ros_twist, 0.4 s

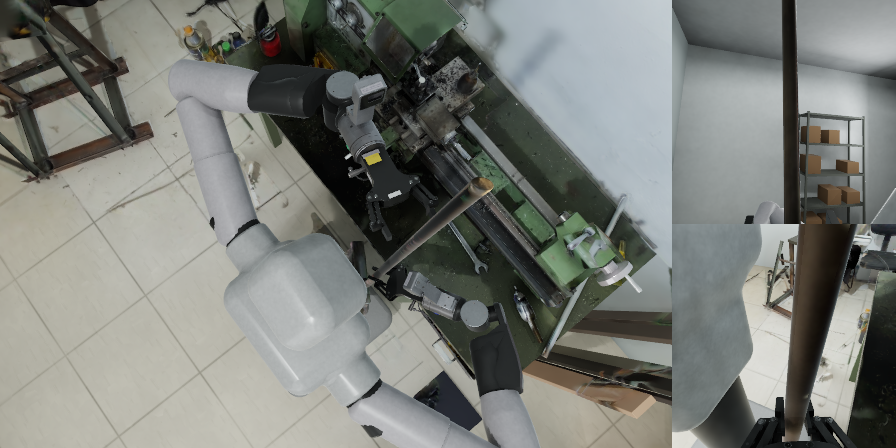R 183 -35 205, -41 81 -42, 90 42 -7, 16. L 227 -2 650, -24 -93 26, -96 27 7, 70. Camera 64 -27 1329, 11 13 -99, 79 -62 0

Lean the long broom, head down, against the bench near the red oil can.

right_twist: {linear: {x: 0.000, y: 0.000, z: 0.000}, angular: {x: 0.00, y: 0.00, z: 0.00}}
right_gripper: {position: 0.000}
left_twist: {linear: {x: -0.019, y: -0.064, z: 0.018}, angular: {x: 0.00, y: -0.03, z: 0.00}}
left_gripper: {position: 0.032}
